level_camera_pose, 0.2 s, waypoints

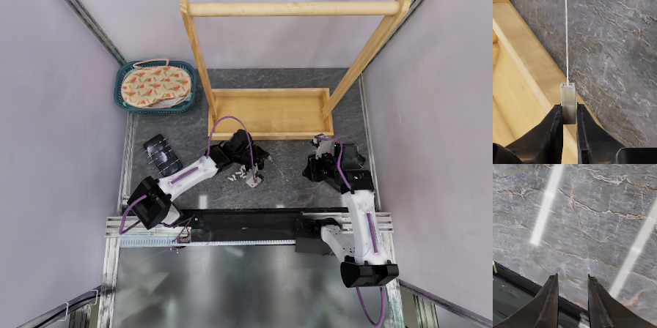R 234 832 154, -44 82 37, 88 29 38, 17. L 84 862 219, 83 56 -9, -54 72 -43, 8. Camera 1004, 0 98 21, 100 0 0
R559708288456582537588529538017 L521716305583556491446572457008

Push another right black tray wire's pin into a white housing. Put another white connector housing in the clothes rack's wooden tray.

R576718289460586532581516557025 L510720322574567503460548422000
